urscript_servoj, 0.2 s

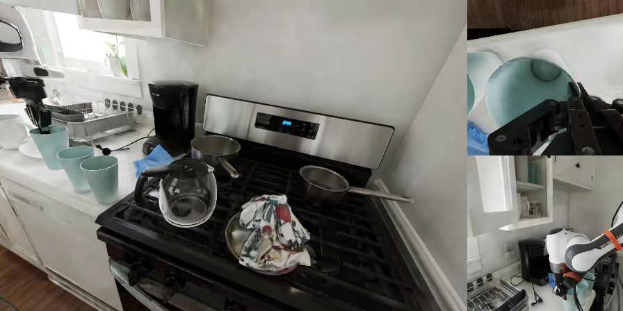R joints 10 -12 23 -137 -2 119 36, 374 227 144, -4 -15 -99, 1 99 -15, 3. Camera 149 -575 423, 81 40 -44, 49 -87 11
servoj([0.1803, -0.2145, 0.4085, -2.3835, -0.0433, 2.0720, 0.6223])
rq_move(247)

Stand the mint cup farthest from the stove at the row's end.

servoj([0.1805, -0.2814, 0.3803, -2.4989, -0.0177, 2.1710, 0.5626])
rq_move(255)
